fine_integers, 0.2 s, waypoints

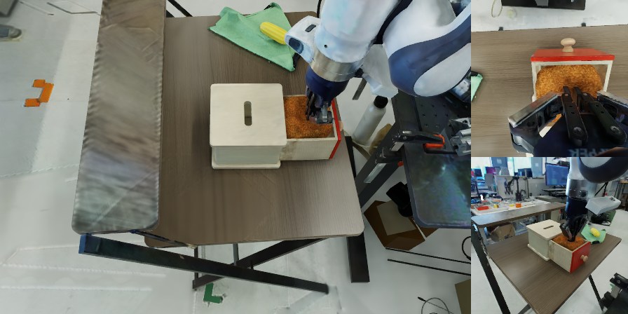R 536 120 98, 4 -1 -100, -10 99 -1, 10. Camera 661 558 755, 3 -45 -89, -100 -8 0
53636,12010,9758,-1615,31002,-118,991

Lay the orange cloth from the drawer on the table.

52778,11950,16957,-1603,30882,-45,35
